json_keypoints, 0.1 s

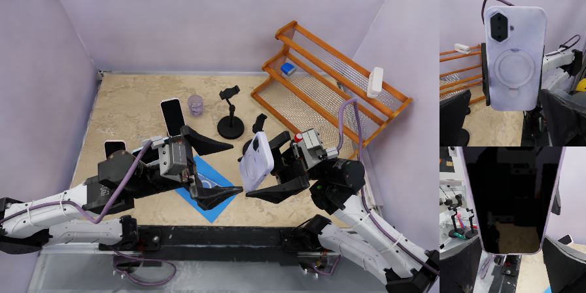R 66 -54 429, -18 91 39, 98 19 1, 75. L 69 -17 463, 17 -96 23, -98 -17 0, 89. Camera -152 11 957, 48 -1 -88, 0 -100 1
{"right": {"points": [87.3, -162.8, 382.8, 19.5, -63.0, 428.5, 112.4, -45.2, 429.6]}, "left": {"points": [48.2, 97.6, 435.4, 14.9, -26.8, 463.4, 122.2, -7.8, 463.2]}}

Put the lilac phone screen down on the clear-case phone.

{"right": {"points": [89.1, -161.8, 380.5, 31.4, -59.8, 429.0, 112.5, -46.5, 427.9]}, "left": {"points": [47.6, 97.5, 437.8, 15.1, -26.8, 466.9, 122.2, -7.5, 465.8]}}
